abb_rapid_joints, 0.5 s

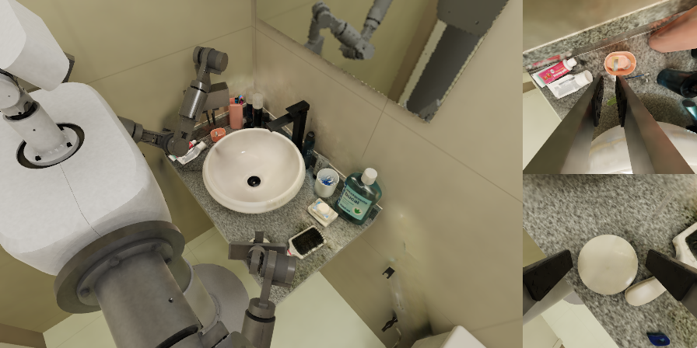R joints 107 -80 -120 -114 25 94 -9, 298 -110 35, 32 37 -88, 76 -65 0, 93. L joints 43 103 67 88 -145 123 -43, 448 420 129, 2 6 -100, 95 -31 0, 14. Camera 71 -413 955, 37 47 -80, 79 -61 0
T_ROB_R: MoveAbsJ [107.0,-80.0,-120.3,-114.5,25.3,94.3,-9.0], vmax, fine, tool0;
T_ROB_R: g_MoveTo 92.9;
T_ROB_L: MoveAbsJ [43.1,103.0,66.9,88.0,-144.9,123.3,-42.6], vmax, fine, tool0;
T_ROB_L: g_MoveTo 13.6;

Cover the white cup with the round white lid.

T_ROB_R: MoveAbsJ [105.4,-79.8,-120.3,-112.0,25.1,90.7,-10.5], vmax, fine, tool0;
T_ROB_R: g_MoveTo 84.7;
T_ROB_L: MoveAbsJ [43.4,102.9,66.8,87.9,-145.0,123.2,-42.4], vmax, fine, tool0;
